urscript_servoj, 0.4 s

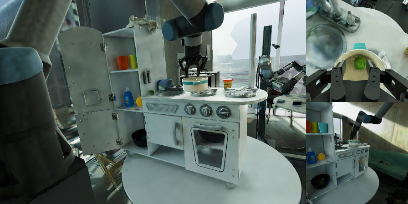R joints -199 -59 95 -142 -72 -47, 731 -28 557, 35 21 -91, 51 -86 0, 42. Camera -86 -367 639, 78 58 -23, 57 -81 -10
servoj([-3.4714, -1.0239, 1.6522, -2.4825, -1.2568, -0.8140])
rq_move(128)

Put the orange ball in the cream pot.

servoj([-3.4347, -1.2184, 1.9468, -2.7112, -1.2294, -0.7246])
rq_move(103)
